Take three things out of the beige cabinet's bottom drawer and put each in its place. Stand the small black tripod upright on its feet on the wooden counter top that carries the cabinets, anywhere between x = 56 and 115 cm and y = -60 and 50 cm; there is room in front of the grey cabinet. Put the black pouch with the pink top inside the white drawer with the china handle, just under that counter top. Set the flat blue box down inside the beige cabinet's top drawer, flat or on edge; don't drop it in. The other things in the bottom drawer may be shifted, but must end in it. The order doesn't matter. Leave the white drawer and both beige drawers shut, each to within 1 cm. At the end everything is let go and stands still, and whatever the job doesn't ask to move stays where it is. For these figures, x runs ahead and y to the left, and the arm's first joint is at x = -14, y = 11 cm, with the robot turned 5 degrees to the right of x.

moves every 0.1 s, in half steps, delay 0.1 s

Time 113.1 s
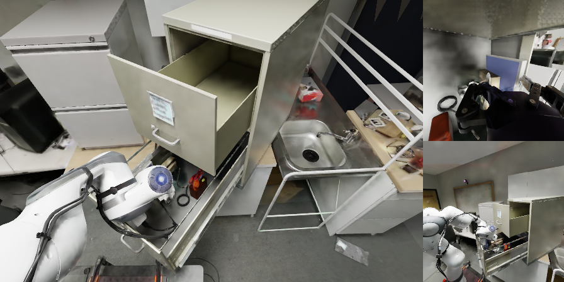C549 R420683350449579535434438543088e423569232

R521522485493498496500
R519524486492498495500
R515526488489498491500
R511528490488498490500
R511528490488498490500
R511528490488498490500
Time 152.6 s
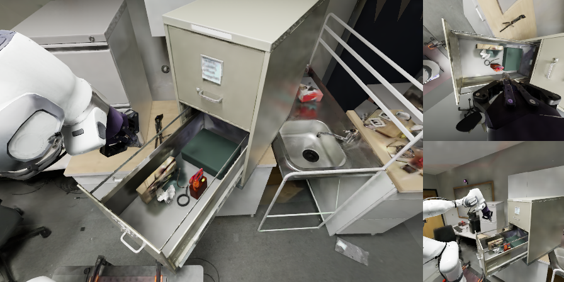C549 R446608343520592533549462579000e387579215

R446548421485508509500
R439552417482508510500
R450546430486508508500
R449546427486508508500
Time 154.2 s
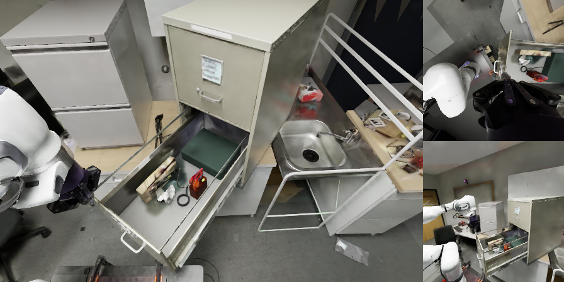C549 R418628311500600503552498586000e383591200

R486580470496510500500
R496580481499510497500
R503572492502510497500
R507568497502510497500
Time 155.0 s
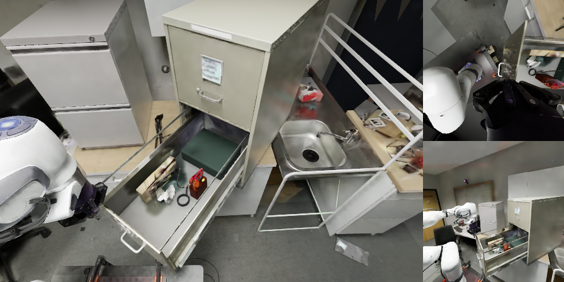C549 R416644309498600499552502585000e382594197

R506538499503508495500
R505536496502508497500
R505538496502508497500
R505532496502506497500
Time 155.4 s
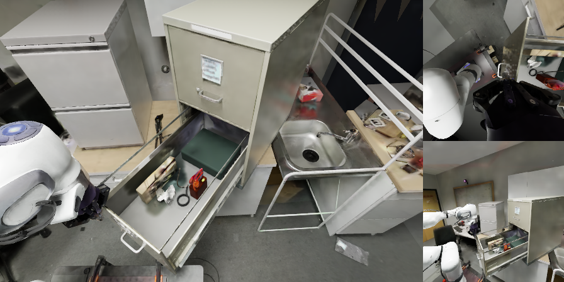C549 R417647309498600499553502585000e382594197

R505526496503506495500
R503522495502506494500
R503518495502506494500
R504518493500506496500
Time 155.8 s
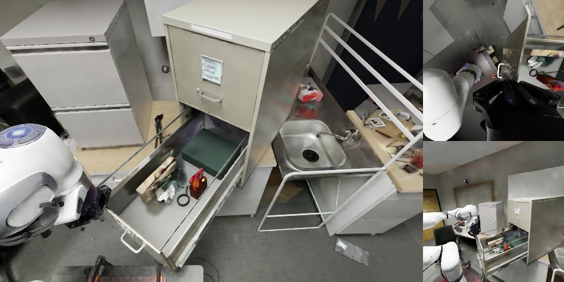C549 R417649310498600499553502585000e382594197

R504518493502506497500
R504516493502506497500
R503510495502506497500
R501504498
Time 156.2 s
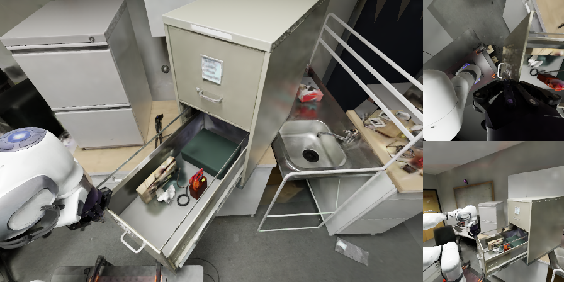C549 R417651309499600500554501584000e381595196

hold
hold
hold
hold
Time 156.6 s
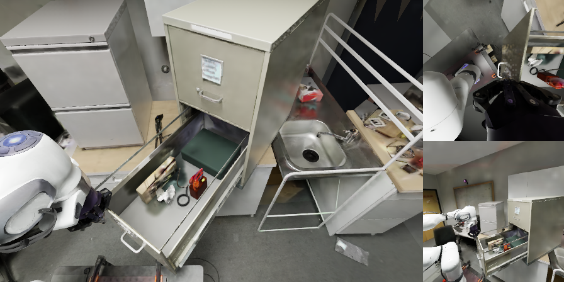C549 R417651309500600501555499583000e380597195

hold
R502500504
R505500508
R507500511
R509500515
R511500516
R511498516
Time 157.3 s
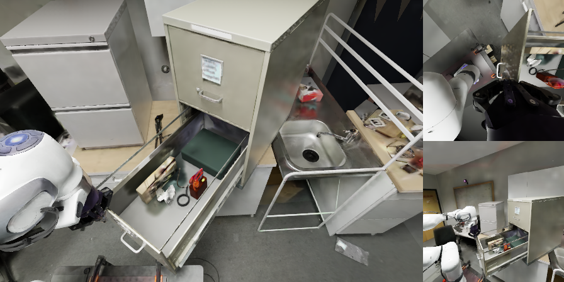C549 R418651310501600501555498583000e381596195

R514496516
R514494516
R517494518
R519496519
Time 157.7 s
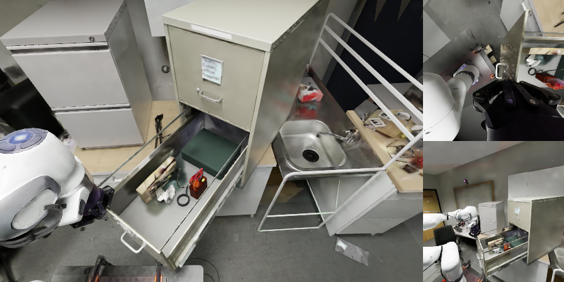C549 R418651311500600502555499583000e381595196

R521496523
R524498525
R527498529
R528498530
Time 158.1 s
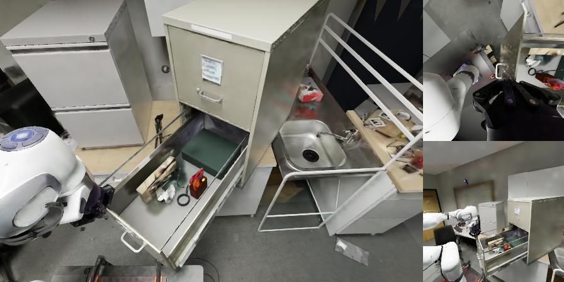C549 R418651312500600501555499583000e382594197

R533498538
R537498542
R546498555
R553498566
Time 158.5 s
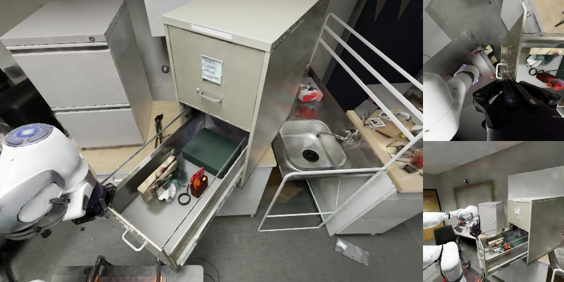C549 R419651313500600500556500583000e382591200

R563498580502498497500
R570498592505498496500
R578498604509496494500
R584500615513496491500
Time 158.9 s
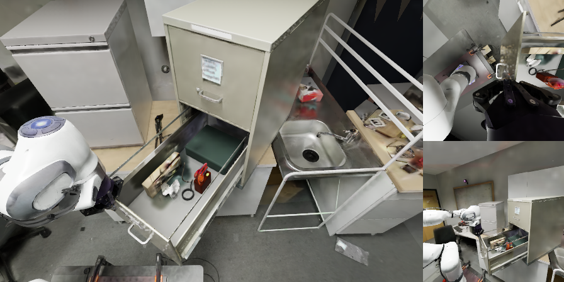C549 R423651320500600501556499583000e384586205

R584500615515496488500
R587498617517496487500
R587498617516496486500
R588496615516496486500
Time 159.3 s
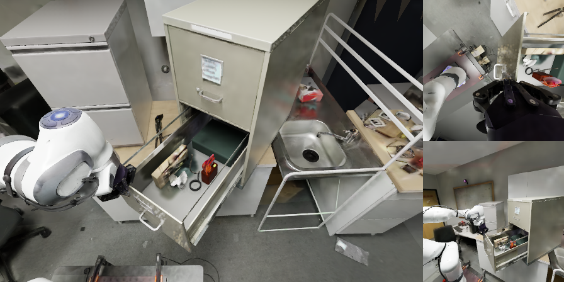C549 R431652332504600508556491582000e386580214

R588496615517496485500
R589494618517496485500
R590494619517496485500
R590492619517496485500
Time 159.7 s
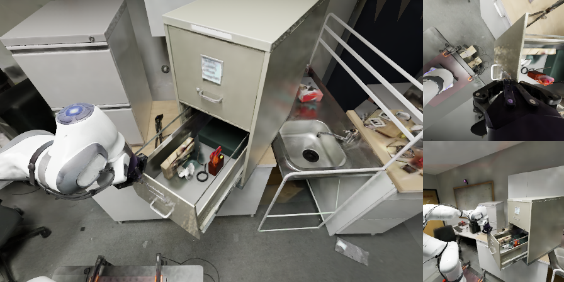C549 R439653344509598515556482581000e389575222

R592492620518496483500
R592492620518496483500
R592490620518496483500
R592490620519496486500
